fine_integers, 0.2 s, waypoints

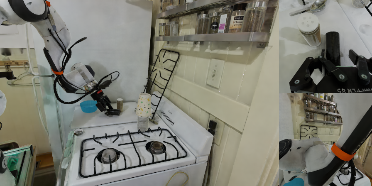R 505 316 60, 49 -34 -80, -55 -83 1, 66. Camera 252 -535 496, 45 83 -33, 89 -46 5
50459,31563,6024,26939,-8027,8850,6617

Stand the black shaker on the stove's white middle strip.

51165,32136,5177,27236,-8090,8738,2610
